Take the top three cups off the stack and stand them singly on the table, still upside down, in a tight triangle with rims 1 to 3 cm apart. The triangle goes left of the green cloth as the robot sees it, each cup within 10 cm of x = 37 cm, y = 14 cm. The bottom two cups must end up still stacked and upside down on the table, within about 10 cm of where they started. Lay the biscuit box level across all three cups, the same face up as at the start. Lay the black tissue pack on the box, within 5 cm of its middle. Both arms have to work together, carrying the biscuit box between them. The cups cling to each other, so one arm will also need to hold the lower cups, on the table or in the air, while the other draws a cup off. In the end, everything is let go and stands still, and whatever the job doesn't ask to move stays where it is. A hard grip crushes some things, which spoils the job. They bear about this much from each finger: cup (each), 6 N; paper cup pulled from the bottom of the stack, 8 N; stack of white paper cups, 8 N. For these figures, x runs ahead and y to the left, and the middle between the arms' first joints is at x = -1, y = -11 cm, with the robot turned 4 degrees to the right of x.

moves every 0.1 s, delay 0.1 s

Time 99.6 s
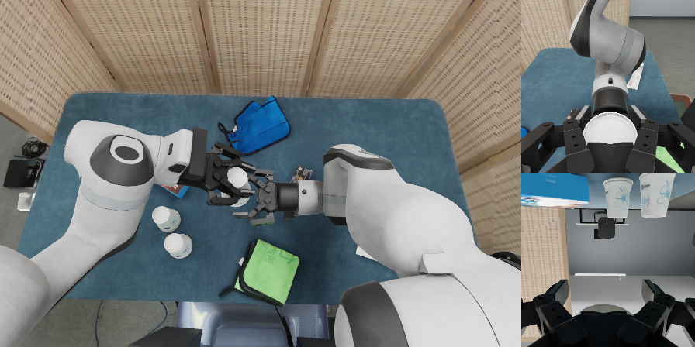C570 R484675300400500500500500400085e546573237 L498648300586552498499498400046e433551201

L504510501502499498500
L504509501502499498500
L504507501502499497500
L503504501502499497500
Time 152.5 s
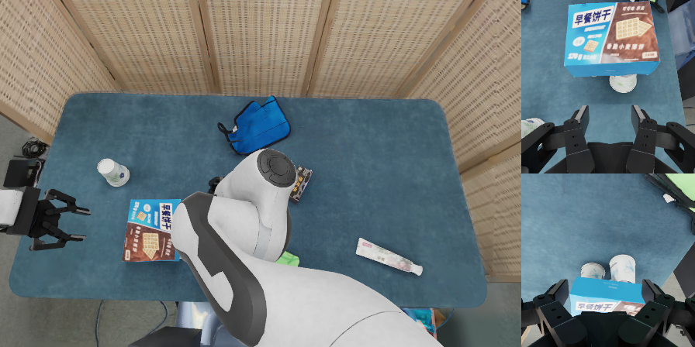C570 R472675288457590497517505402085e542554202 L393675281551586502499503400050e420552201

R539496511504484495500 L463455498497499502500
R535497513504485495500 L464457497496499502500
R537497516504484495500 L471469497496498501500
R538499519505482494500 L477481496496498501500
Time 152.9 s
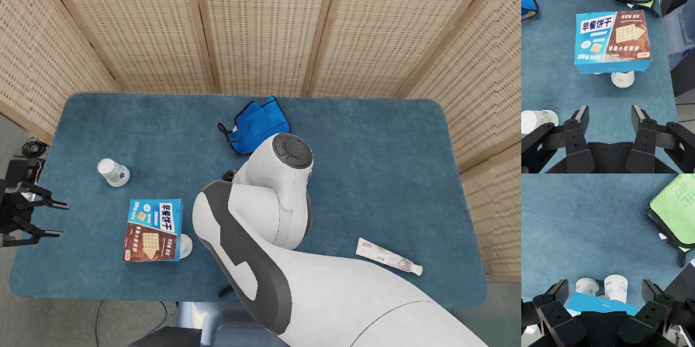C570 R484675292464593494533507406085e544554203 L387663282551586502498504400050e420551197

R532500517504485495500 L483491496495498502500
R533502520504484495500 L486496495495499502500
R534504521504483494500 L486497495495499502500
R530504519504485494500 L487496496495499502500
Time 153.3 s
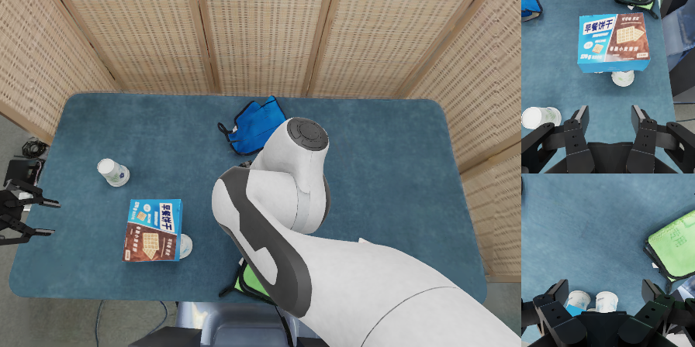C570 R495675297471595493548509413085e545554204 L385661281551586502499503400050e420551197

R532504521504484494500 L487497497496499501500
R534504522504483494500 L490498499
R530504520503485495500 L493501500
R533504522504485494500 L497502501
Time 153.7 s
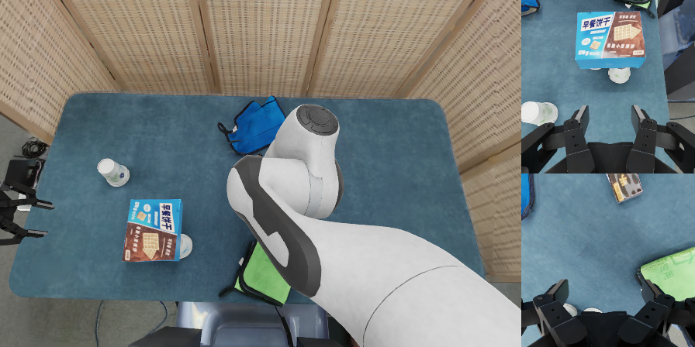C570 R505676303478597493562509422085e545555207 L382659280550587500500500400050e419551197

R535504523504483493500 L499502501
R530503520504485494500 L501501500
R531503521504485494500
R530503520504485495500
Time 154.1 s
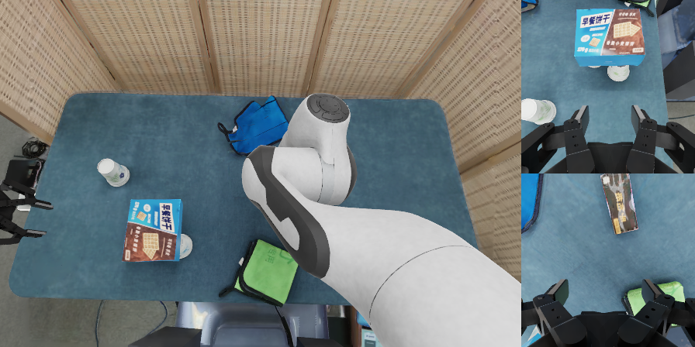C570 R516677309485599495574508434085e546556210 L381660281550587499500499400050e419551199

R529503519504485495500 L502499500
R520503514502489496500
R517502513502491496500
R514502511502492497500
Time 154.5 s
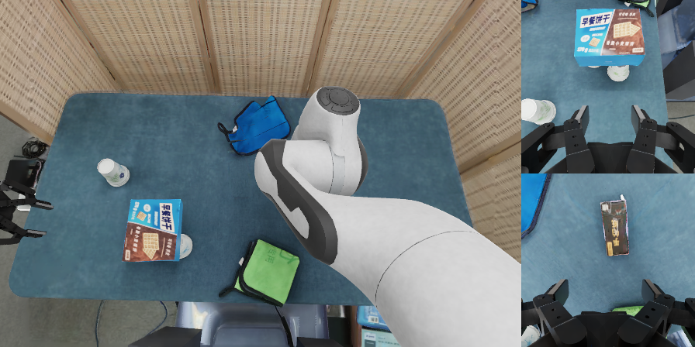C570 R524677313491600496583506444085e546557213 L381660281550587499500499400050e419551199

R513501511502492497500
R512501510502493498500
R511501509502495498500
R510501508502495498500
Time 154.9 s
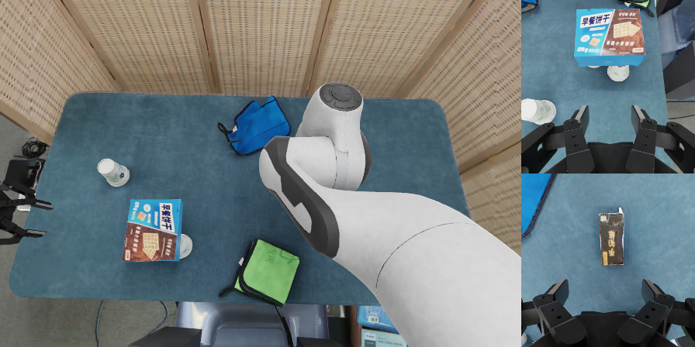C570 R528678316494600497587504451085e546558214 L381660281550587499500499400050e419551199

R509501508502496498500
R508501508502496498500
R508501508502496499500
R505501506502497499500
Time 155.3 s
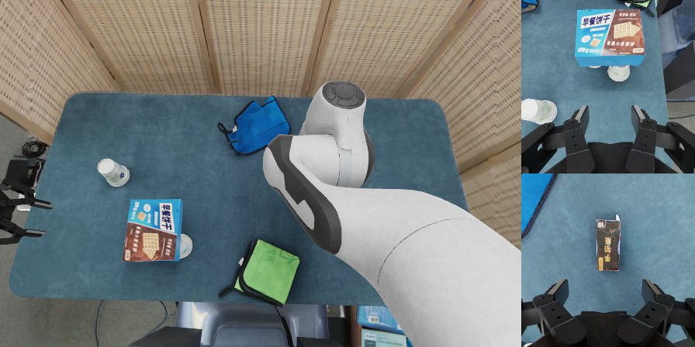C570 R531678317496600498589503454085e546558215 L381660281550587499500499400050e419551198

R503501505 L502501500
R501500504
R500500504
R500500504
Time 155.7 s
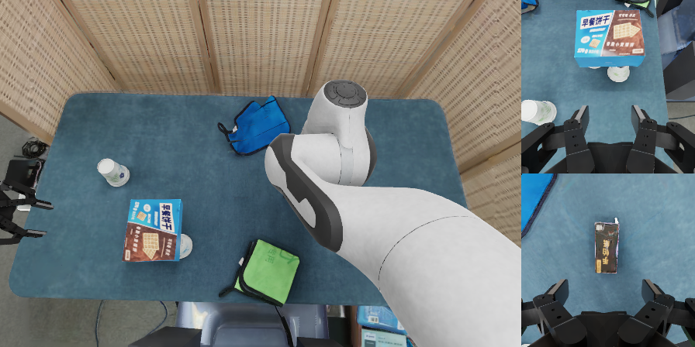C570 R532678318496600498590502456085e546558215 L382660280550587499500499400050e419551198

R500500503
R500501503
R500501503
R499501502
R498501501
R498500500
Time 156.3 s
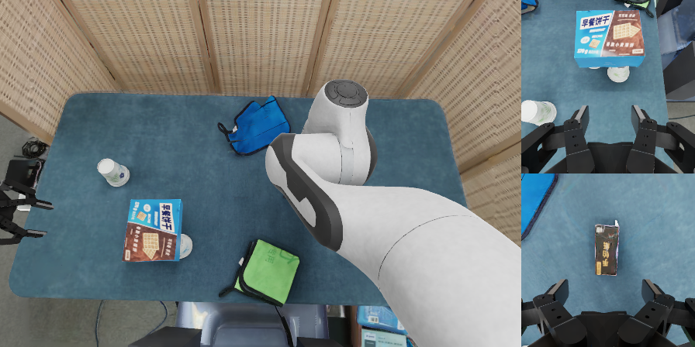C570 R532678319497600499590503456085e546558216 L382660280550586499500499400050e419551198

hold
hold
hold
hold
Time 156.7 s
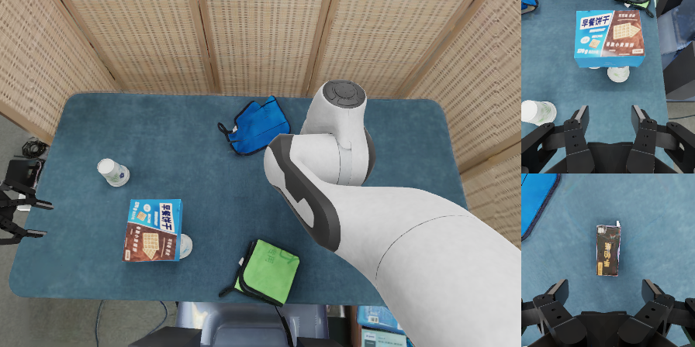C570 R532678319497600499590503457085e545559216 L382660280550586499499499400050e419551198

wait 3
R501515500500501500500
R503530502500502499500
R503536503
R503544504500503499500
R502547505500504499500
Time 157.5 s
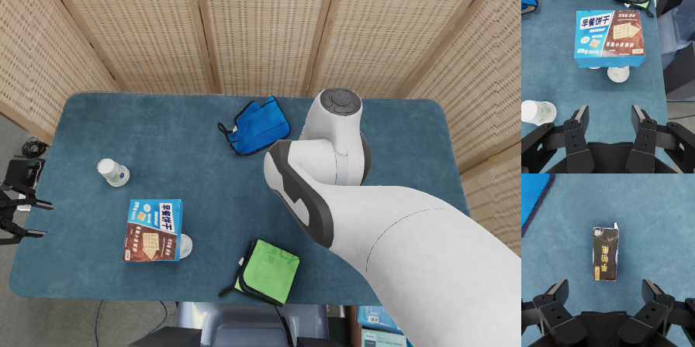C570 R533684319498600500590501456085e544560219 L382660280550586499499499400050e419551198

R501547505500504499500
R500549505500504500500
R498550505500504501500
R498544505500503502500
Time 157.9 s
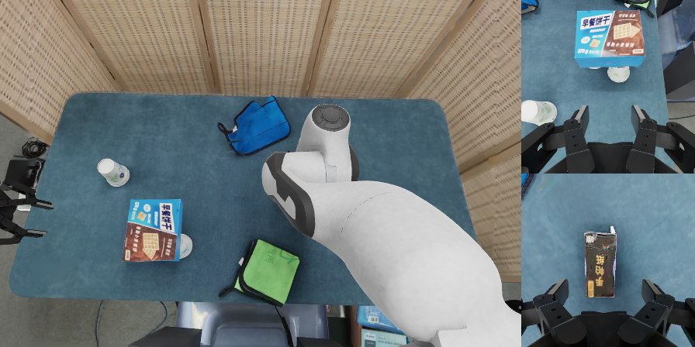C570 R535698320501600500589499455085e541565226 L382660281550586499500500400050e419551198

R498540505
R497536505
R496525506
R496520507
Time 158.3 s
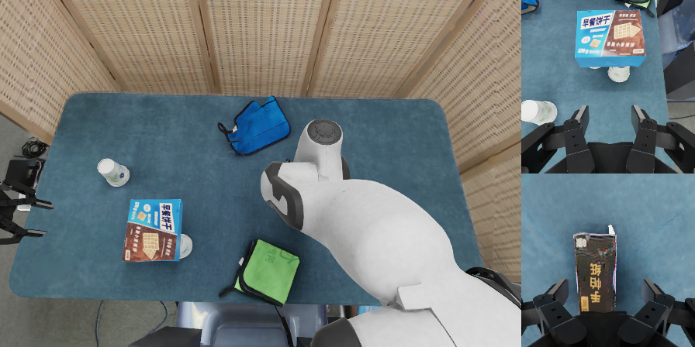C570 R535710320502600500588499453085e538570232 L382660281550587500500500400050e419551198

R495516507
R495511507500500503460
R495508506500500503460
R495505505500501502460
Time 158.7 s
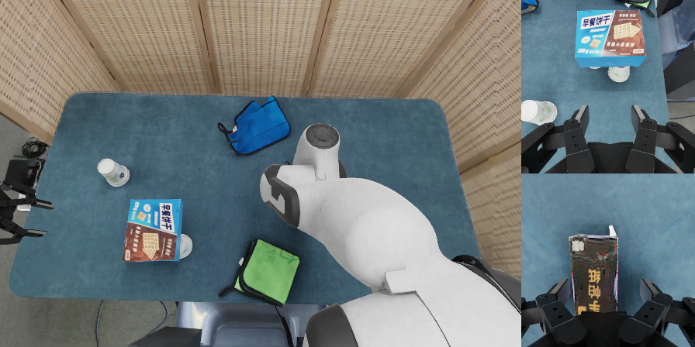C570 R535714320502600500588498453076e538572234 L382660281550587500500500400050e419551198

R495503505500501502460
R495502505499501503464
R495502505499501503474
R496503503499500502483
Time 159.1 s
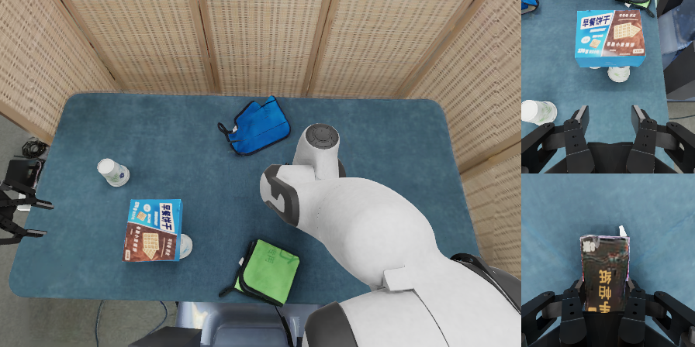C570 R535714321501600501588499453041e538573235 L382660281550587500500500400050e419551198

R498503501499500501485
R499503499499500501485
R499503499499500500485
R499503498
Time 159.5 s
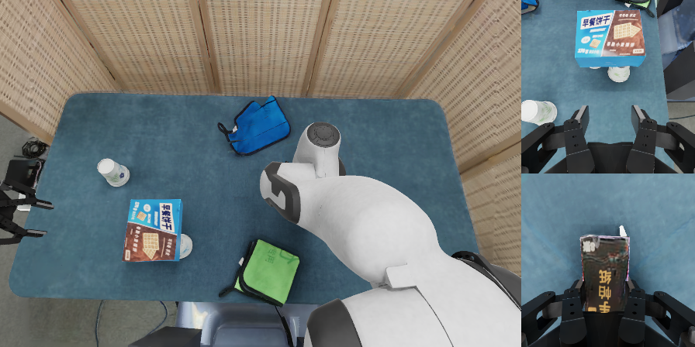C570 R535714322500600501588501452041e538573235 L382660281550587500500500400050e419551198

R499503498
R499503498
R500503498
R500497498
R500492498
R500482497
R500474497
R501474497
R502476495
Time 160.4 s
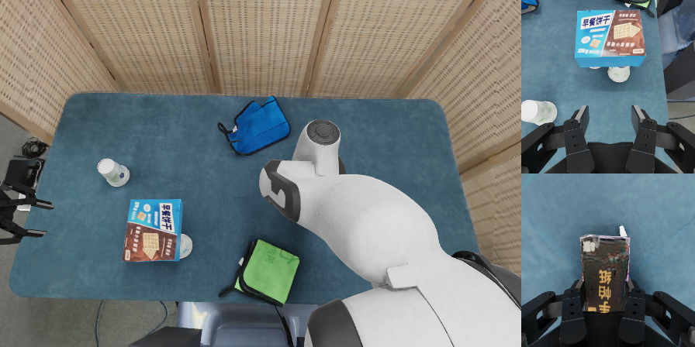C570 R534713323499600501588501452040e539573235 L382660281550587500500500400050e419551198

R503481494
R504485493
R505487492
R505487492
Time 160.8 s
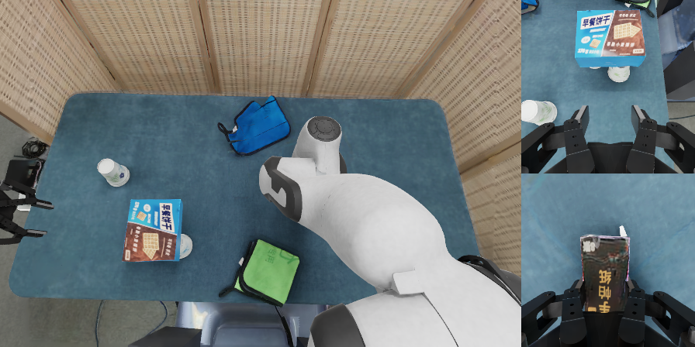C570 R533710323499600501588502453040e539572234 L382660281550587500500500400050e419551198

R505488493
R503490493
R501494494
R499499495
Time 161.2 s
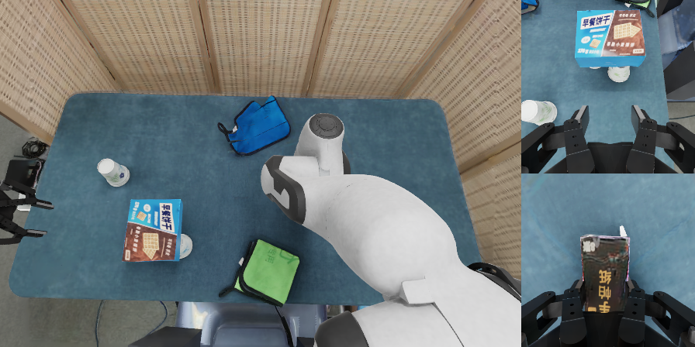C570 R534707322500600500588500453040e540570232 L382660281550587500500500400050e419551198

R499501497
R500503500
R501502502
R501502503
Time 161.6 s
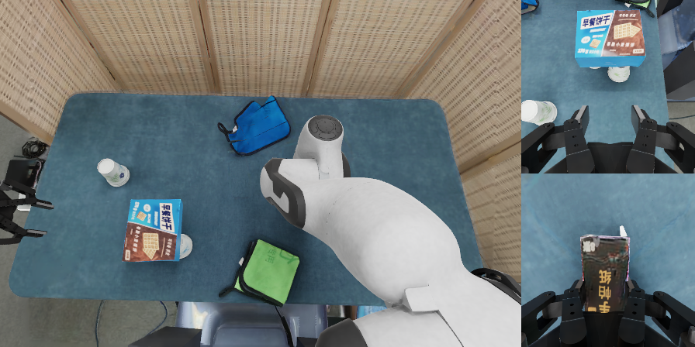C570 R534707320500600500588500452040e540569231 L382660281550587500500500400050e419551198

R501501504
R500501504
R500501503
R500501503
R500501503
R500501503
R500501503
R500501503
R500502503
R500502503
R500502502
R500502502
R500502501
R500482501
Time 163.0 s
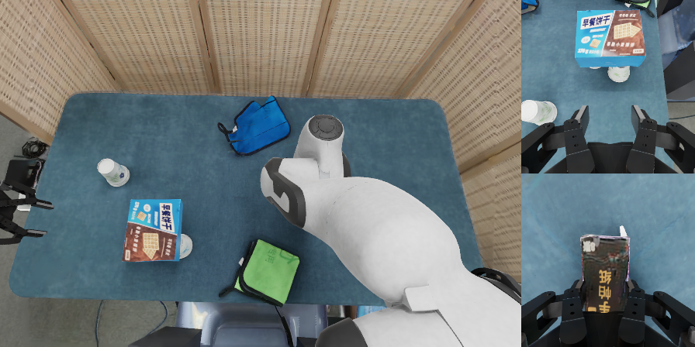C570 R534707321500600500588500452040e540569231 L382660281550587500500500400050e419551198

R500462501
R499441499
R499424494
R491416487498501502490
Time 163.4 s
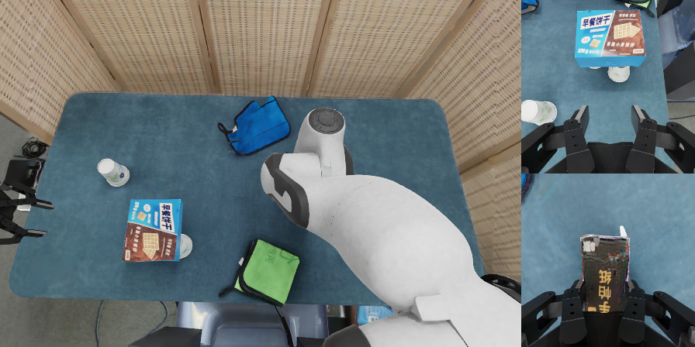C570 R534700324501600502588500453040e541567229 L382660281550587500500500400050e419551198

R483416480497501502490
R472433474497501501490
R464451469497501500490
R460466468497500500490
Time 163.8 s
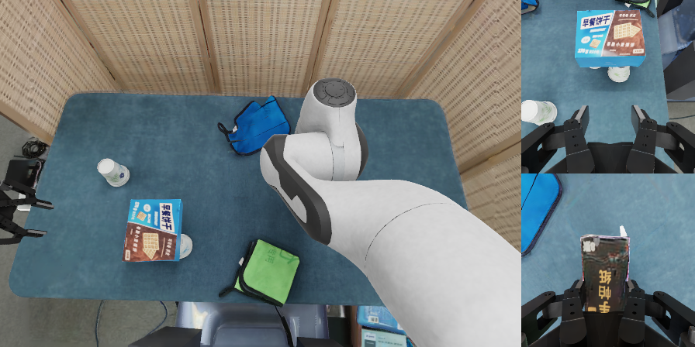C570 R530678323500600503588501453040e545560218 L382660281550587500500500400050e419551198

R457480466497500500490
R457488465497501500490
R458493464497501500490
R458494463497501500490
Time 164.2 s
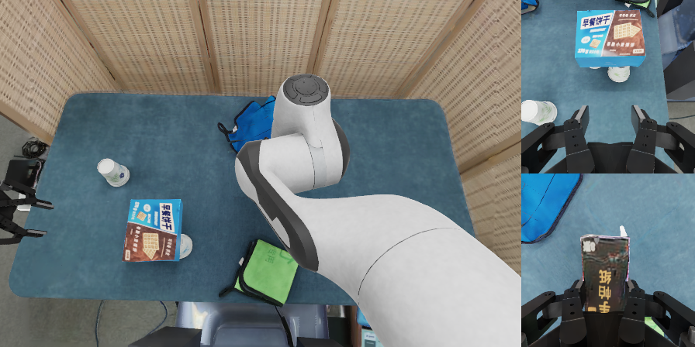C570 R516672319500600503588501453040e544558213 L382660281550587500500500400050e419551198

R458494464497501500490
R459494464497501500490
R459493465
R460493465
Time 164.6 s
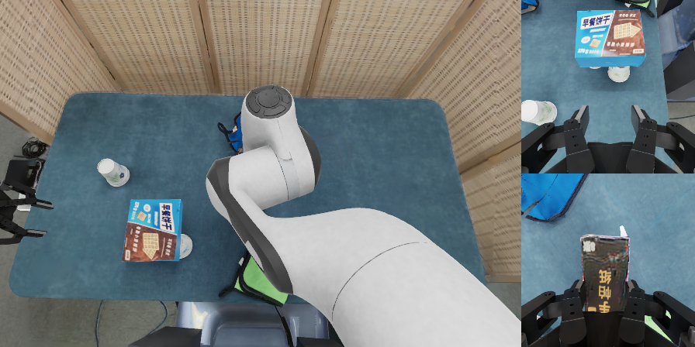C570 R502672313500600503588502453040e541557211 L382660281550587500500500400050e419551198

R461493465
R461493465
R460493466
R460493468
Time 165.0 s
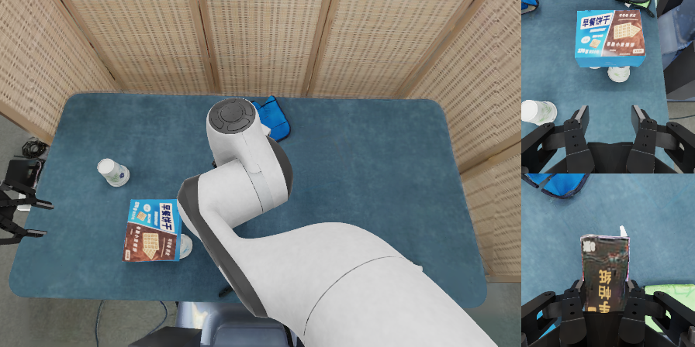C570 R488673306499600502588502453040e539557210 L382660281550587499500500400050e419551198

R460493469
R460493471
R460494473
R459495474497500498490
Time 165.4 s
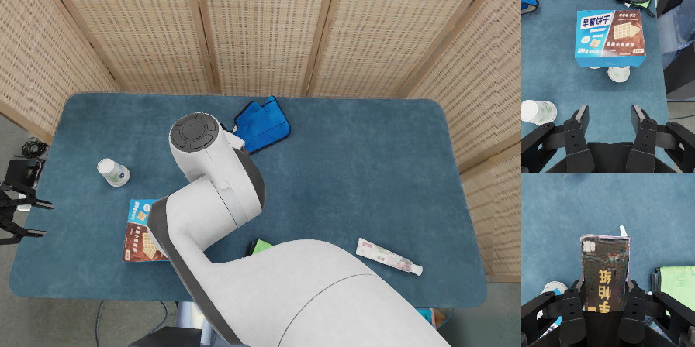C570 R475672299498600502588503453040e536557209 L382660281550587499500500400050e419551198

R458497475497500498490
R458498476497501498490
R457499477498501498490
R457499477498501498490
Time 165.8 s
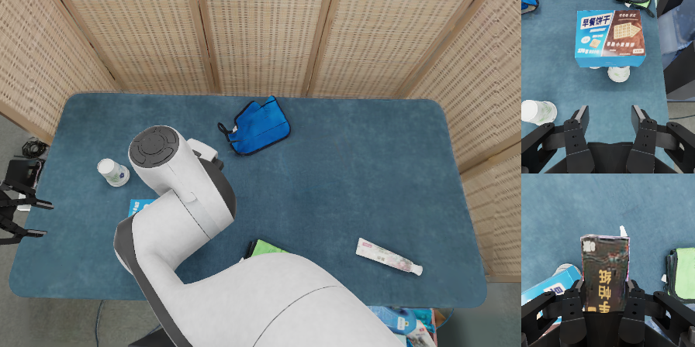C570 R462671293498600502588503453040e532558208 L382660281550587499500500400050e419551198

R457499477498501498490
R458501477497501497490
R459503478497501497490
R462504480498501497490
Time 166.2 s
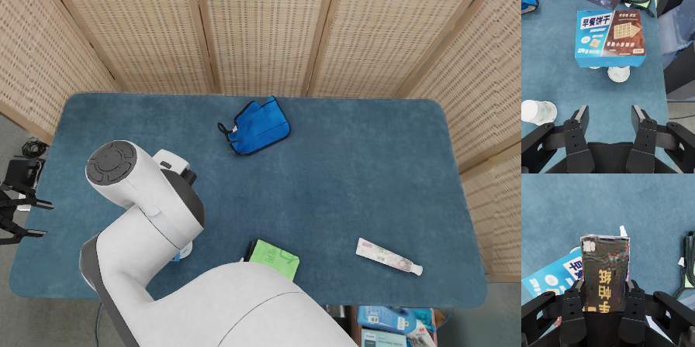C570 R448671287497600502588503453040e528560209 L382660281550587500500500400050e419551198

R471504484498501497490
R479509487498501497490
R486511490498501497490
R491513492498500498490
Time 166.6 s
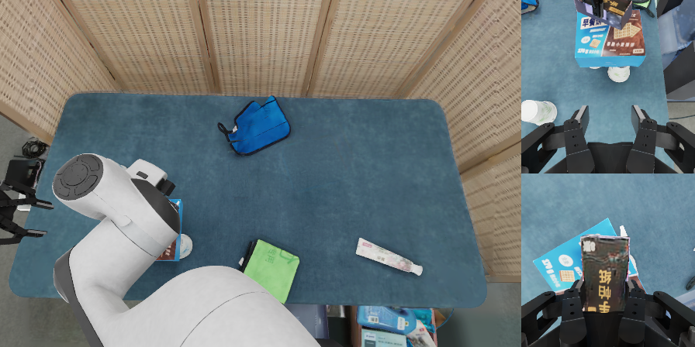C570 R438674283498600502588503453040e523563211 L382660281550587500500500400050e419551198

R492512493
R493510494
R492508494
R492506494
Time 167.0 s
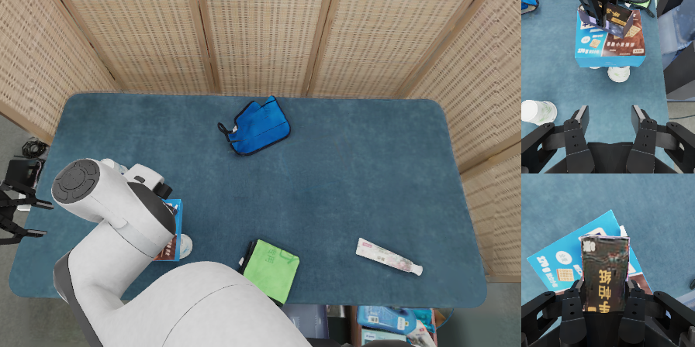C570 R436678282499600500588501453040e520565213 L382660281550587500500500400050e419551198

R491506494
R491506494
R492505495
R494503496
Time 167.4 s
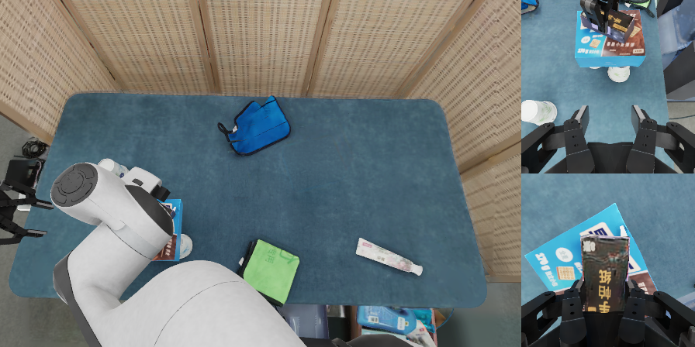C570 R435680281499600500588501453040e519566213 L382660281550587500500500400050e419551198

R496501496
R496500496
R496500496
R497500497
